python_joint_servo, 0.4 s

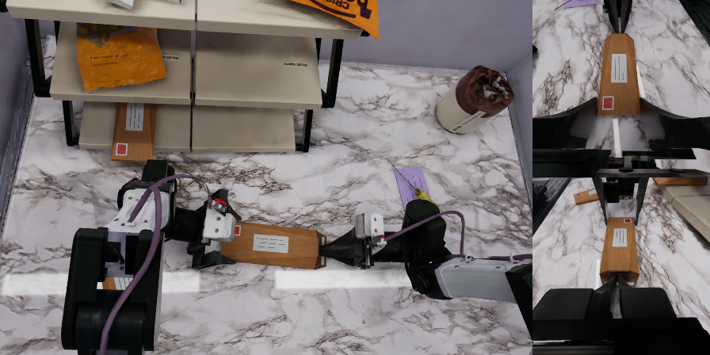R joints 20 119 41 48 -62 -29, 311 -35 19, 7 97 -23, 100 -7 0, 4. L joints -3 125 69 -44 71 99, 331 143 18, -11 -94 -32, -99 11 0, 80. Camera 144 210 858, 35 -15 -92, -3 -99 15
right.servo_j([0.354, 2.083, 0.712, 0.831, -1.087, -0.502])
right.gripper.move(0.004)
left.servo_j([-0.052, 2.175, 1.209, -0.760, 1.244, 1.736])
left.gripper.move(0.080)

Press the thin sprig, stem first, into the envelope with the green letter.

right.servo_j([0.404, 2.125, 0.724, 0.950, -1.023, -0.416])
left.servo_j([-0.056, 2.155, 1.205, -0.743, 1.211, 1.710])
left.gripper.move(0.067)
